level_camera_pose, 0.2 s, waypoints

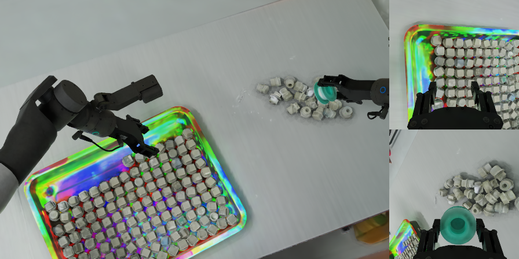R 318 1021 485, -48 78 39, 76 60 -25, 56. L -102 1022 359, 53 85 5, 41 -21 -89, 55. Camera 1162, 0 94 35, 100 0 0
R579755371452578539576560475056 L474756340553585505541479411055

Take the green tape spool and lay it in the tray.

R573754368442572539569569476016 L478754340561579505540475412064
